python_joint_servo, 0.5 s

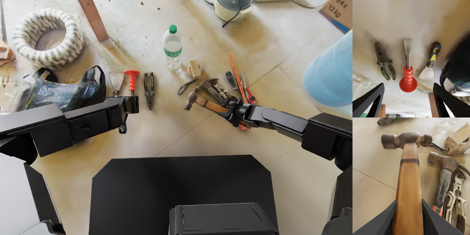R joints -40 42 93 -70 -46 12 -1, 389 -190 105, 36 59 -72, 86 -50 2, 33. L joints 48 -38 -94 90 -85 -53 21, 417 217 147, 35 2 -94, 0 100 2, 71. Camera 156 42 951, 24 -4 -97, -4 -100 3
right.servo_j([-0.697, 0.734, 1.625, -1.221, -0.795, 0.212, -0.019])
right.gripper.move(0.033)
left.servo_j([0.837, -0.656, -1.641, 1.571, -1.484, -0.931, 0.372])
left.gripper.move(0.071)

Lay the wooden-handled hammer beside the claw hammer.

right.servo_j([-0.707, 0.683, 1.701, -1.233, -0.656, 0.281, -0.081])
right.gripper.move(0.000)
left.gripper.move(0.072)
